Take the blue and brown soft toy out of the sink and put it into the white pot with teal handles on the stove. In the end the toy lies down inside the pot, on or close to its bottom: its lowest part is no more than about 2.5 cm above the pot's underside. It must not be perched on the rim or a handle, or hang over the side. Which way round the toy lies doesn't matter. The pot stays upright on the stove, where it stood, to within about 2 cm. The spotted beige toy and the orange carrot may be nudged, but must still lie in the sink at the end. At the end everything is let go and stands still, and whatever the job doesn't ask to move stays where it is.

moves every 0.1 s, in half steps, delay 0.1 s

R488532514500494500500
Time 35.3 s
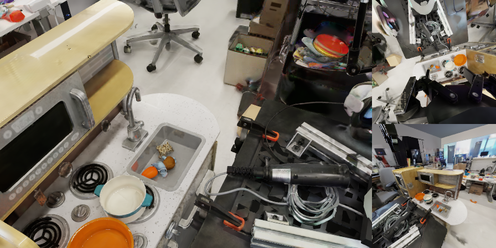C546 R532544349496600500434497425088e639478289

R478564529502488498500
R461608549502480498500
R452640566503474496500
R447658575503470494500
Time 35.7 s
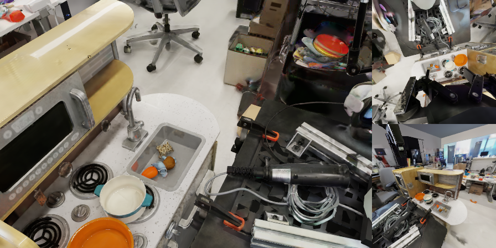C546 R528555353495600501439498421088e633474293

R442666578503468492500
R440666576503466492500
R438666576503466494500
R436666576503466494495
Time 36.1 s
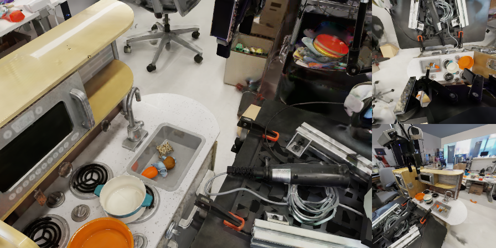C546 R520580363497600502451501413088e615468304

R438666576503466494495
R436666576505466493492
R434668577505466493500
R432670579505466493492
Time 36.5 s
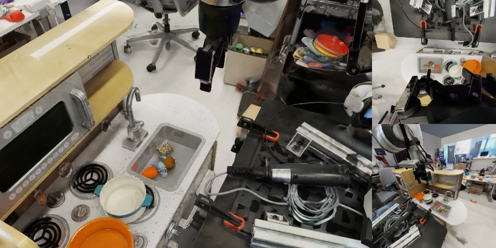C546 R513604372499600504465503406079e592468319

R432674579505466495495
R432676579505466495492
R434678579505466495495
R436680580505466495493
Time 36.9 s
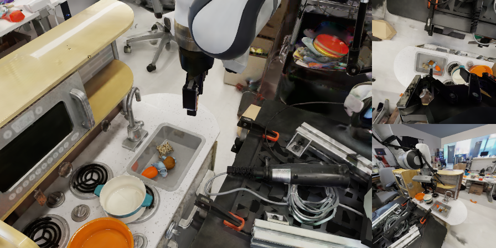C546 R505628380501600505480505402070e569478334

R436680580505466495500
R436682578507466497493
R436684576507466497500
R437686572505472497500
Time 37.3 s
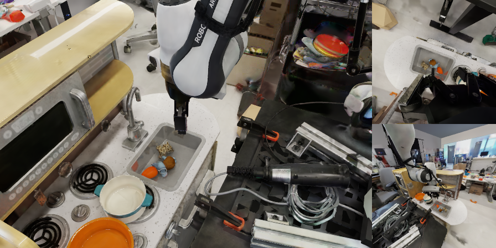C546 R498653388502600507496507400062e551496346

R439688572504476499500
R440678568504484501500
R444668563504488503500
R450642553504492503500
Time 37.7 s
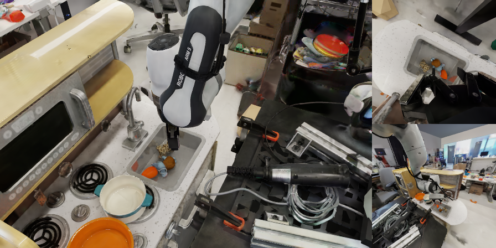C546 R491678395504600508504508400062e540518353

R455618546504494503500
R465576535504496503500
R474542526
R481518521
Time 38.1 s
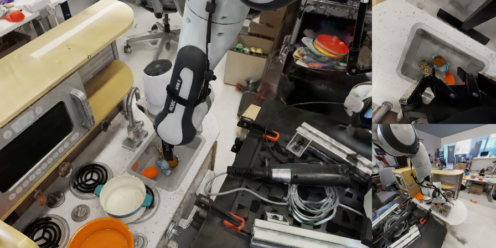C546 R487693399503600509505509400062e536533356

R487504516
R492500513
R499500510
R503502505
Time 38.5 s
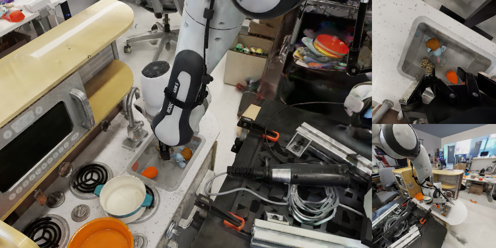C546 R485692401502599510505510401062e536535357

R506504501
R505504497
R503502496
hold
